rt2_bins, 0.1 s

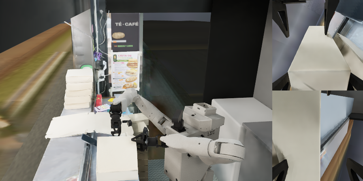R 560 -61 173, 39 77 -50, 22 45 87, 89. L 481 8 130, 89 -46 0, -21 -40 -89, 77. Base. Head -52 9. Camera 1192 1174 980, -50 -79 -34, -85 53 0

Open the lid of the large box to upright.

0 128 128 128 128 128 128 0 128 128 128 128 128 128 54 128 128 128 128 128
